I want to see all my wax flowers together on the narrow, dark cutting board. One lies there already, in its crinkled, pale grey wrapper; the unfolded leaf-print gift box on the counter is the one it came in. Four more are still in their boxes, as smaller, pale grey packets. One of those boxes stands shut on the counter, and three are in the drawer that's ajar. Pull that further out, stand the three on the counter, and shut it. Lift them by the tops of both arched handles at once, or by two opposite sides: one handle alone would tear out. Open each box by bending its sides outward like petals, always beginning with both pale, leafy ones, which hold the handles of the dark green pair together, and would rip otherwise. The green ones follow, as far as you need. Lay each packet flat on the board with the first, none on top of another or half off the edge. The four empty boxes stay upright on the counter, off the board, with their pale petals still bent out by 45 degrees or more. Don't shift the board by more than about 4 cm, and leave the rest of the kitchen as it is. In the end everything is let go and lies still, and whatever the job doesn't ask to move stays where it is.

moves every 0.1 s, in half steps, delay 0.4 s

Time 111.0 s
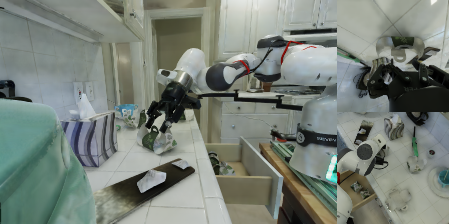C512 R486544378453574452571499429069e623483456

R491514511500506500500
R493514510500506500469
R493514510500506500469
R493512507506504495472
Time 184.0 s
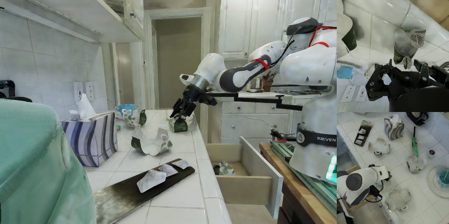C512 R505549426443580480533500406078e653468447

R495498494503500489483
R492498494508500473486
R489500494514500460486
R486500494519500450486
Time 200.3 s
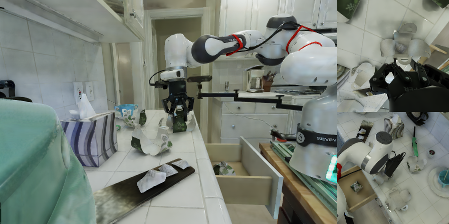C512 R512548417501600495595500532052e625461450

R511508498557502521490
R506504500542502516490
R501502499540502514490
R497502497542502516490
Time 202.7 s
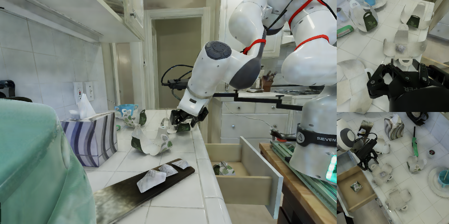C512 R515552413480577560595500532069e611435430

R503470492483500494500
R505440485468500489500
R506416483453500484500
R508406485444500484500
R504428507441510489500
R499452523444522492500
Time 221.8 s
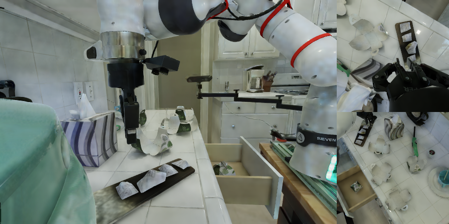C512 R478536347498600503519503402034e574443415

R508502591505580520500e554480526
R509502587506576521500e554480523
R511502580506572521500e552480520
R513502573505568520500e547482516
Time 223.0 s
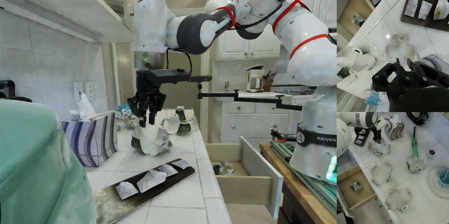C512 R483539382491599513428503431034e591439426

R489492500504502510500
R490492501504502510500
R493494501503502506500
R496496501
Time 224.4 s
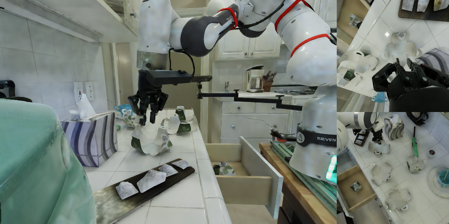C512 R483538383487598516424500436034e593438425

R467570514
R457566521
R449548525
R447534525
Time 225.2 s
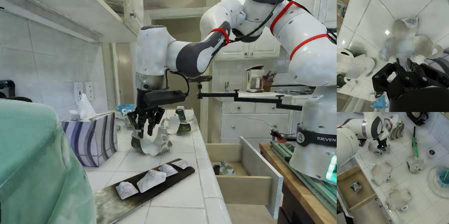C512 R477552392486597518422500437034e587443427

R441524557495494494500
R443528559496496493500
R444530557496496493500
R445532556498496491500
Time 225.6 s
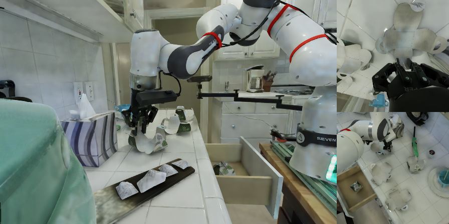C512 R470551400484597518422499437034e585446429

R448532556498496491500
R451534553498496489500
R459536544498496489500
R465538535498496489500
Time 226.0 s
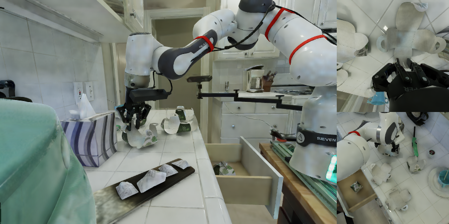C512 R462551411483597517422497437034e583450431

R478538515498496489500
R489538502498496489500
R512526475498496489500
R533512456498496489500
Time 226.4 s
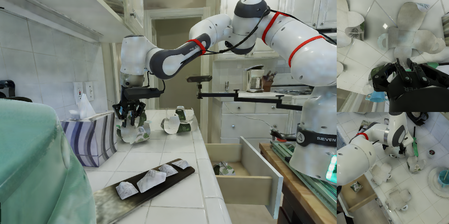C512 R456550420482597517422497437034e581453432

R548484442498496489500
R559458437499498487500
R566432447499500487500
R568416456502502487500
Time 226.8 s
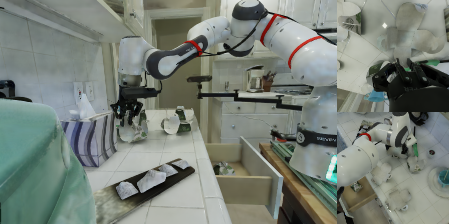C512 R454549419482597516423496436034e580454432

R558444471502502487500
R547478486502502487500
R537508493500502489500
R530522497498502489500
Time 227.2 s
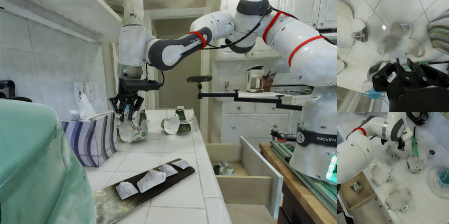C512 R458539411482597515424496435034e583450431

R527522497496502490500
R524520497496502490500
R519516496498502491500
R510510496497500494500
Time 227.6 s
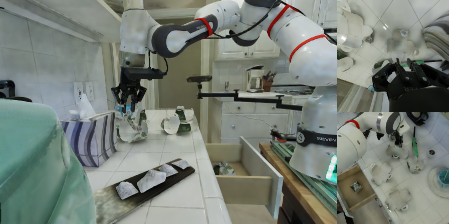C512 R461533410482597517424498435034e586445429

R503506497
R499504499
R497504500
R496502498
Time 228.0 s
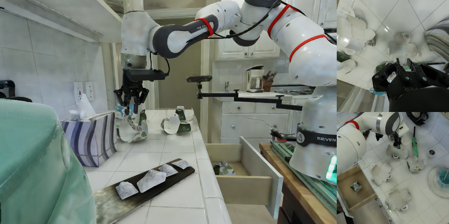C512 R464535410486598516423500436034e586445429

R496502498
R496500498
R496500498
R496500498
R496500498
R496500498
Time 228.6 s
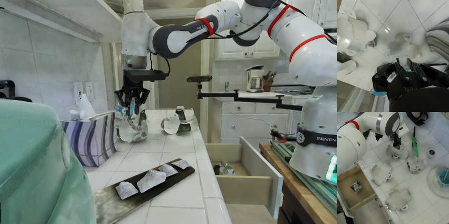C512 R464536410487598516424500435034e586445429

R524502497499504499500
R554502496497508500500
R584504496497512500500
R579500500499510501500
R588496501499512501500
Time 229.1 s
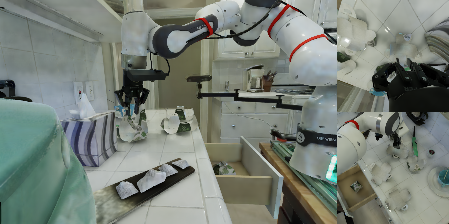C512 R464536409487598515424500435034e587445430

R595496497500512503500
R604496494500514503500
R584494496503512503500
R588496498503512503500
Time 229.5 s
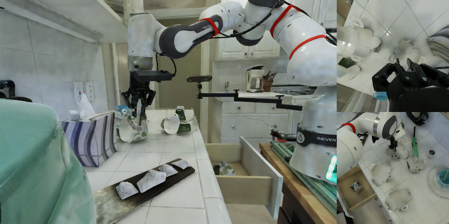C512 R473537409490599513422500438034e593443432

R591498495503514503500
R601498494503516503500
R581496496503512503500
R584498496503512503500
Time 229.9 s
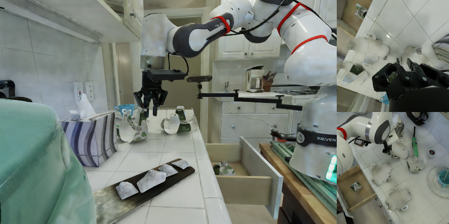C512 R487538408492599511419500442034e604440433

R586498496501514504500
R597498492501514504500
R575496493501512504500
R577496492500512506500
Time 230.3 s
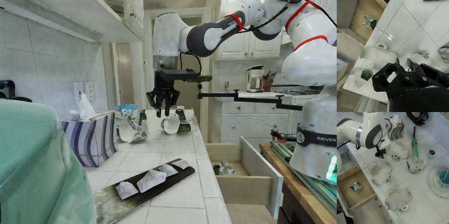C512 R497538408493599511417500445034e613438433

R580496489497514506500
R592496488497514506500
R574494489497512506500
R578494490497512506500
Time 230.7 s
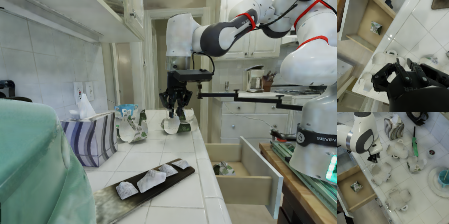C512 R509539408495599511414502449034e623437433

R584492491497514506500
R595492491498514504500
R575490493498512504500
R575500493497514506500
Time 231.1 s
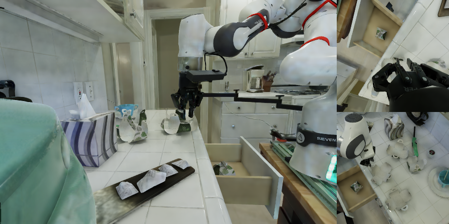C512 R521540407496599509412501453034e634438433

R578508493497516506500
R589516494498516504500
R588532495490520501500
R581544496480524499500
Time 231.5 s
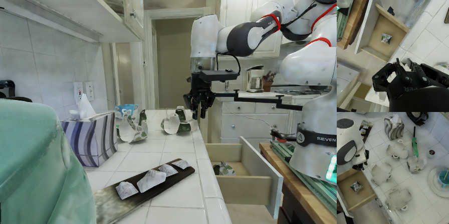C512 R533541405498600507410501457034e647442432

R560540497480522499500
R547550495475522499500
R534556493475520499500e539548510
R527560494475518499500e531542513
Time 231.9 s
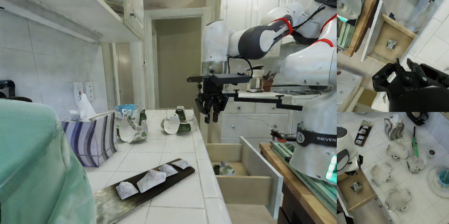C512 R546547405502600500406501465034e656447432

R514542498483514502500
R506534500486510505500
R501530504490510507500
R501530507491508505500
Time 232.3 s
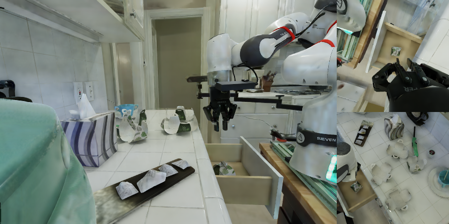C512 R553556403506599486404502474034e661451432

R500526508494508505500
R497522508497506506500
R494518511498506507500
R493516510498504507500e513520505
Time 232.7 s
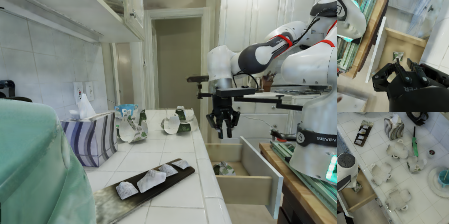C512 R557562402508597475402502479034e663455434

R493514510500504506500e513522505
R491514508498504507500
R490510507501504507500
R487506507501502507500
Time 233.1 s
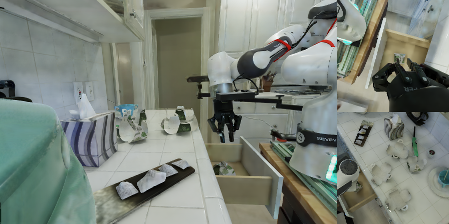C512 R558565402508596472402503482034e663457435

R486500508504500507500
R484498509507500507500
R484498509507500507500
R486498508507500507500
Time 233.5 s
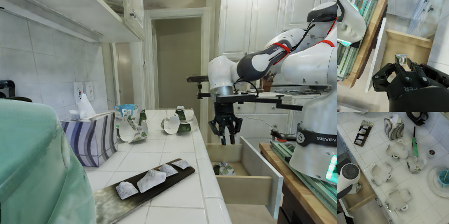C512 R559567402508595469401503484034e664459435

R486498505505500506500
R490498501
R494498500
hold
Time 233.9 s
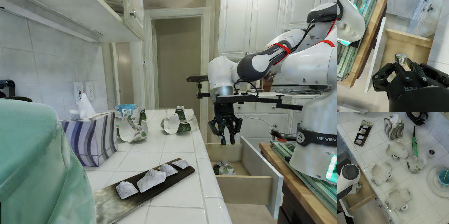C512 R559568403507595469401502483034e665459436

hold
R502498496
hold
hold
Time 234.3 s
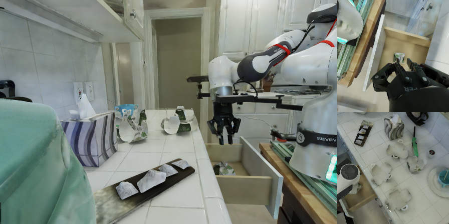C512 R557567403505595471401500483034e665460436

hold
hold
hold
hold
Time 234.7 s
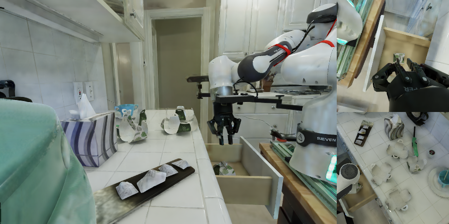C512 R557567403505595471401500484034e665460436

hold
R497530506
R493560507
R488586508499502499500
R490576510
R490574510
R490572510
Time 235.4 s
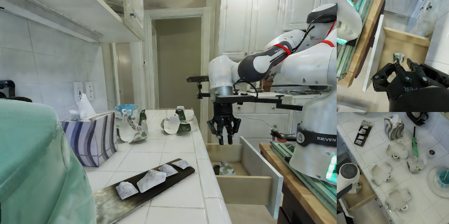C512 R557571403504596471401499484034e663461438

R494572503
R500568497
R500548497
R501530499
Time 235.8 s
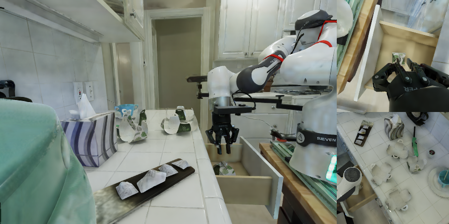C512 R555580403504596471401499484034e658463442

R501518501
R500512503
R501512501500502500466
R501512501500502500466
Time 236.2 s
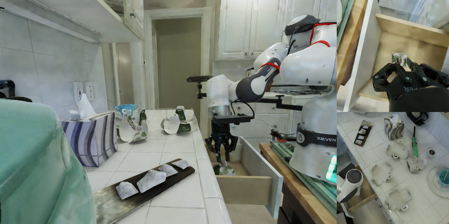C512 R555587402505596471401500484034e653465445

R503510500499500499469
R501506501499500499480
R501504501500500500489
R500500500
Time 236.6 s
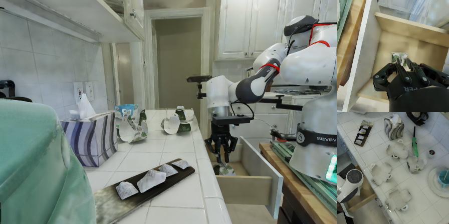C512 R555587403504596471401500485021e653465445

hold
hold
hold
hold
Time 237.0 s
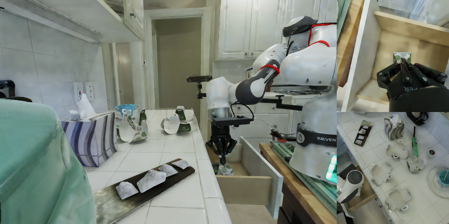C512 R555588403504595471401500485003e652466446

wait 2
R503478500
R503458500
R507420499
R516388499
R528368501
R537364501
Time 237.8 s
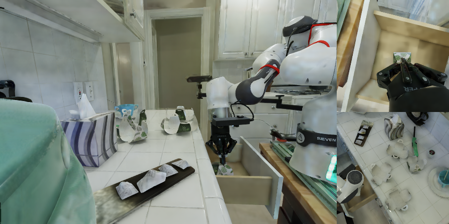C512 R554587403504596471401499485003e653464445

R534404501
R528444501
R521474499
R516484499494498497498
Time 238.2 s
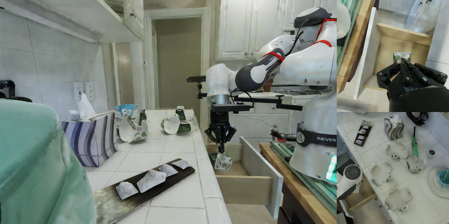C512 R554570402503596472401499486003e659460439

R511486500
R508484503
R505486506
R501488507
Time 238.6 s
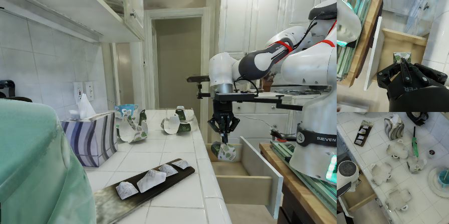C512 R556565402504596472401500486003e664457434

R498492504
R497496500
hold
hold
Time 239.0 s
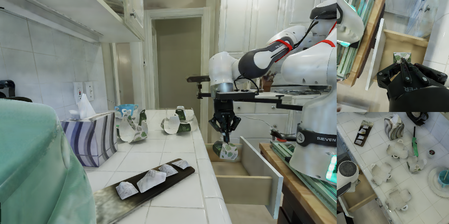C512 R558564402505596471401501485003e665457434

hold
hold
hold
R483462494504488496498
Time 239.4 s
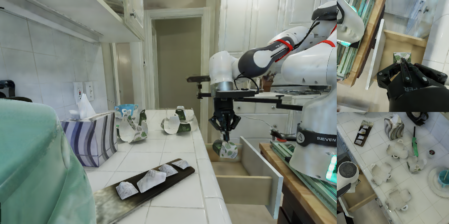C512 R557563402504595470401500485003e666458434

R468420486505478493498
R450386478506468492498
R440370476507464490498
R426376470509460489498
R416384468509458489498
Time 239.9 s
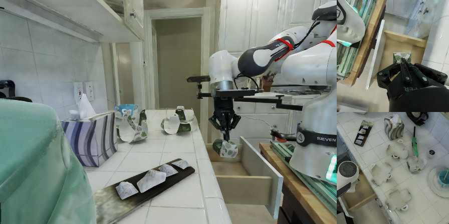C512 R556557401508595471402502480003e663457435

R409416467509458489498
R408446468510460488498
R413468474512464486498
R413490477513468485498
